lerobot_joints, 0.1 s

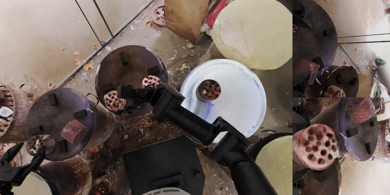R joints -27 -15 42 -92 0 41 43, 475 91 53, 24 73 -64, 95 -31 0, 92. L joints 13 16 46 -132 -16 55 -80, 374 447 204, 75 -31 -59, -38 -93 0, 92. Camera 275 -87 857, 21 4 -98, -28 -95 -10
{"right_j1.pos": -27.4, "right_j2.pos": -14.7, "right_j3.pos": 42.0, "right_j4.pos": -91.9, "right_j5.pos": -0.5, "right_j6.pos": 41.3, "right_j7.pos": 42.7, "right_grip.pos": 100, "left_j1.pos": 12.7, "left_j2.pos": 16.5, "left_j3.pos": 45.5, "left_j4.pos": -131.9, "left_j5.pos": -16.5, "left_j6.pos": 55.5, "left_j7.pos": -79.9, "left_grip.pos": 100}

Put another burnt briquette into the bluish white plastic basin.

{"right_j1.pos": -27.8, "right_j2.pos": -14.8, "right_j3.pos": 41.8, "right_j4.pos": -93.1, "right_j5.pos": -0.7, "right_j6.pos": 42.2, "right_j7.pos": 43.0, "right_grip.pos": 55, "left_j1.pos": 12.7, "left_j2.pos": 16.5, "left_j3.pos": 45.5, "left_j4.pos": -131.9, "left_j5.pos": -16.5, "left_j6.pos": 55.5, "left_j7.pos": -79.9, "left_grip.pos": 100}
